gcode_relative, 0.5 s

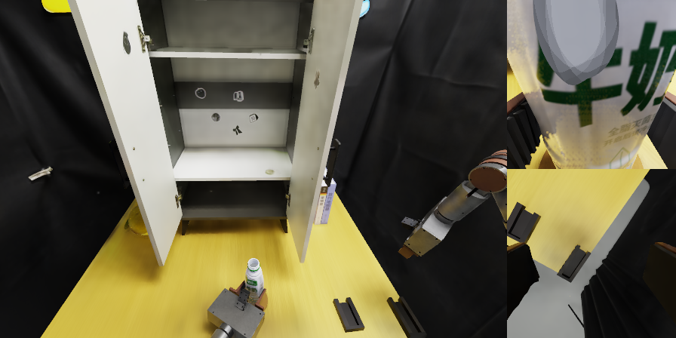R 583 -451 271, 27 1 -96, 61 -77 16, 72. L 568 1 73, 86 -50 -12, -50 -86 0, 61. Base. Camera 145 2 772, 86 0 -50, 0 -100 0

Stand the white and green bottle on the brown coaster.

T2 G91 G1 X1.9 Y0.2 Z-2.5 A0.0 B-0.3 C0.1 S58.2
